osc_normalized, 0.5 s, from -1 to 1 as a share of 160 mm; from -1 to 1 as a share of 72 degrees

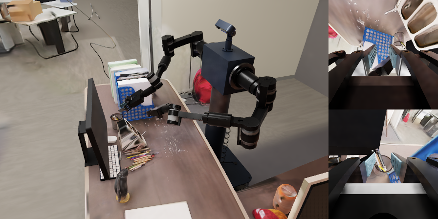R 671 -206 189, 68 -41 -61, -32 -91 25, 36. L 511 -10 249, 17 -80 -57, 95 28 -11, 30. Camera 868 1242 1154, -28 -78 -56, -94 34 0

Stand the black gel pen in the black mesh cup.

[-0.010, 0.004, 0.026, 0.000, 0.000, 0.000, 0.11, 0.000, 0.000, 0.000, 0.000, 0.000, 0.000, 0.26]
